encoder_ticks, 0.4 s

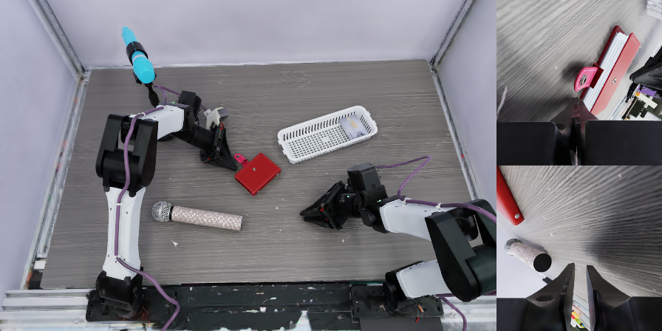R joints 18 80 20 6 -27 70, 214 -120 24, 35 59 -73, -54 -51 -67, 11. L joints -14 134 91 -39 51 -12, 369 73 13, -11 -78 -61, -5 -61 79, 0. Camera -166 14 960, 49 2 -87, -1 -100 -2
2254,2961,2277,2114,1746,2842,11,1889,3573,3080,1606,2633,1916,0

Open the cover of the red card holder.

2254,2961,2277,2113,1746,2842,12,1874,3558,3056,1634,2630,1891,0
